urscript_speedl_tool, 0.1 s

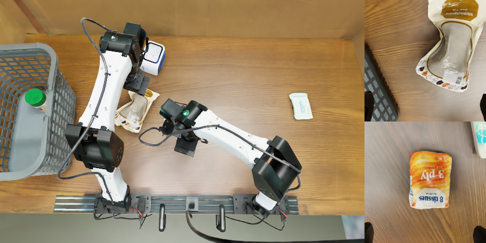R 36 809 204, 2 100 -1, 34 0 94, 83. L -183 693 369, -26 96 10, 94 28 -21, 96. Camera 914, 1 94 33, 100 -1 0

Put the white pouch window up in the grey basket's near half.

speedl(in_tool([0.000, 0.000, 0.000, 0.00, 0.00, 0.00]), a=5) # right
rq_move(39) # right
speedl(in_tool([0.073, 0.170, 0.145, 0.14, -0.24, 0.70]), a=5) # left
rq_move(1) # left
